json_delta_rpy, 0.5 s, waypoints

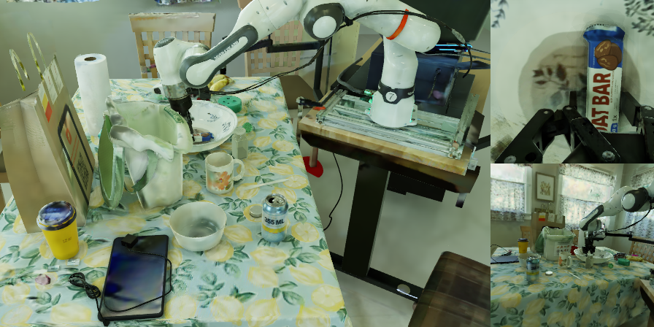R 427 -584 30, -12 13 -98, 72 69 0, 54. Camera 1551 262 830, -73 -41 -55, -49 87 1

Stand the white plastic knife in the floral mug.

{"arm": {"position": {"x": 16.2, "y": 35.0, "z": 58.1}, "rotation": {"roll": -0.1, "pitch": -0.2, "yaw": -0.6}, "grip": 0.61}}
